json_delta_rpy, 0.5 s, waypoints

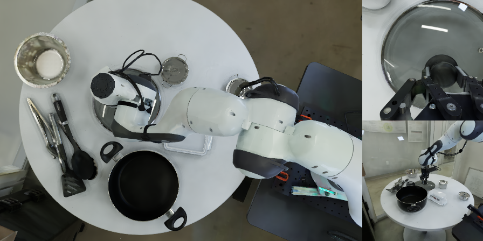R 730 47 58, -3 1 -100, -22 97 2, 47. Camera 486 94 1393, 3 -4 -100, -93 -38 -1

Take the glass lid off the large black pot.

{"arm": {"position": {"x": 10.5, "y": -4.5, "z": -13.6}, "rotation": {"roll": -0.8, "pitch": -1.5, "yaw": 0.5}, "grip": 0.08}}
